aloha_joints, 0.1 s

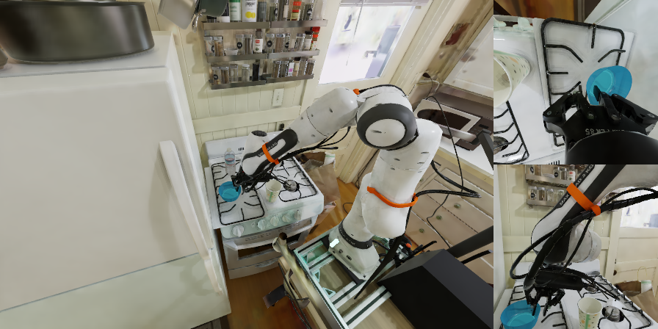R joints 41 9 -4 -136 24 154 26, 434 341 82, 4 25 -97, 17 95 25, 32. Camera -121 582 799, 67 -33 -67, -44 -90 1
[0.717, 0.157, -0.076, -2.373, 0.424, 2.690, 0.448, 0.37]

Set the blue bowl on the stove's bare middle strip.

[0.718, 0.157, -0.078, -2.373, 0.424, 2.690, 0.448, 0.34]
